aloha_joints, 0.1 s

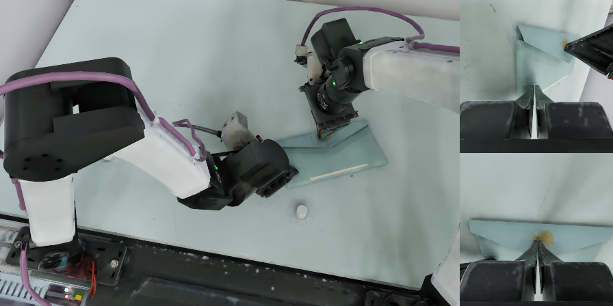R joints 31 111 73 -36 0 1, 331 -111 33, 26 15 -95, 50 -87 0, 0. L joints -63 109 40 28 -28 -92, 238 -59 19, 72 -38 -57, 32 -55 77, 0. Camera -126 -5 689, 49 9 -87, 18 -98 0
[-1.102, 1.899, 0.697, 0.484, -0.495, -1.611, 0.00, 0.535, 1.931, 1.277, -0.621, 0.002, 0.011, 0.00]

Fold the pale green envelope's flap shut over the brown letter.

[-1.102, 1.903, 0.686, 0.454, -0.497, -1.608, 0.00, 0.541, 1.945, 1.250, -0.570, 0.009, 0.017, 0.00]
